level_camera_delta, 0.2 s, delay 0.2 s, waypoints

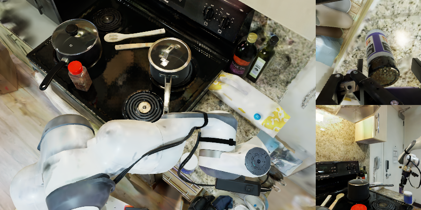R 244 984 264, 1 96 27, -99 -3 16, 76. Camera 1003, -1 89 45, 100 1 0

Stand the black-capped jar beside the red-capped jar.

R508521501498501497500
